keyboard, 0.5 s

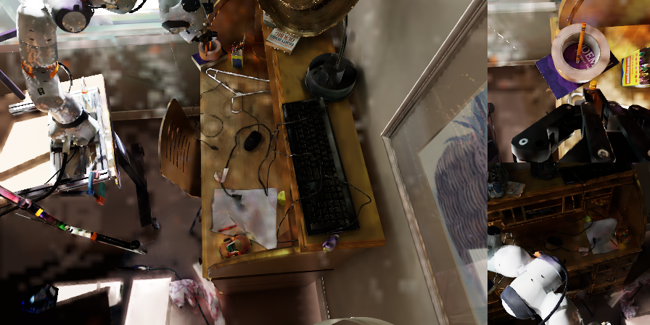R -190 1129 1200, 1 91 41, 100 -1 -1, 6. Camera 1320, -1 90 44, 100 1 0

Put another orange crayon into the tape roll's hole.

> a3 f22 w83 i2 e2 x6
